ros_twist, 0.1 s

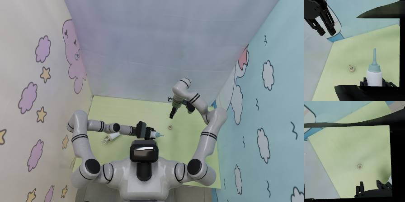R 376 -179 259, 0 0 -100, -85 52 1, 42. L 285 -55 122, 10 -73 -68, -95 14 -28, 42. Camera -95 -13 1316, 47 -2 -88, -1 -100 2

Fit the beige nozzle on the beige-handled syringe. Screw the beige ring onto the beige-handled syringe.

right_twist: {linear: {x: 0.000, y: -0.011, z: -0.017}, angular: {x: -0.06, y: 0.01, z: 0.03}}
right_gripper: {position: 0.042}
left_twist: {linear: {x: 0.007, y: 0.009, z: -0.012}, angular: {x: 0.16, y: -0.05, z: -0.04}}
left_gripper: {position: 0.000}
